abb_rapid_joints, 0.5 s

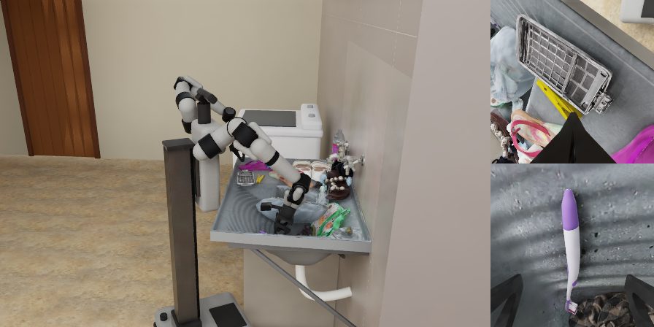R joints -33 105 -58 -103 -46 -64 -34, 186 -444 -77, -34 11 -93, 51 86 -9, 89. L joints -110 76 -114 -138 -29 -33 -21, 228 31 81, 2 -57 -82, -1 82 -57, 0. Torso joints 678. Base. Camera -534 -1819 792, 36 87 -34, 92 -39 0
T_ROB_R: MoveAbsJ [-33.3,105.0,-58.1,-103.0,-45.7,-64.0,-33.7], vmax, fine, tool0;
T_ROB_R: g_MoveTo 88.7;
T_ROB_L: MoveAbsJ [-110.5,76.1,-113.7,-137.9,-28.7,-32.6,-21.2], vmax, fine, tool0;
T_ROB_L: g_MoveTo 0.0;
Set_torso [678.0];
Set_base [0.0,0.0,0.0];

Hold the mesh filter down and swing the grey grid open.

T_ROB_R: MoveAbsJ [-39.3,113.9,-57.1,-110.1,-33.7,-69.5,-43.2], vmax, fine, tool0;
T_ROB_R: g_MoveTo 89.8;
T_ROB_L: MoveAbsJ [-109.9,75.7,-114.0,-137.9,-29.2,-31.9,-20.7], vmax, fine, tool0;
